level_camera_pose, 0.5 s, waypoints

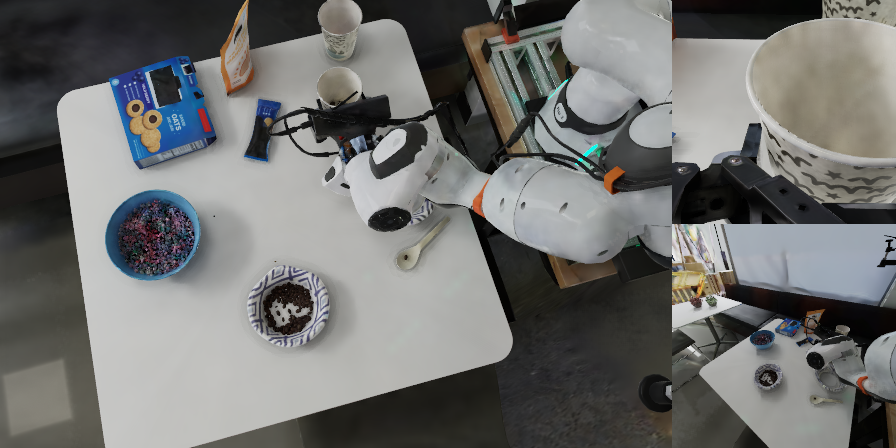R 4 1060 582, -24 43 87, 97 1 26, 82. Camera 1126, 0 96 29, 100 0 0
R501765396476543587597501526082

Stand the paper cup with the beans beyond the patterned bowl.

R501751396476542587597500526082
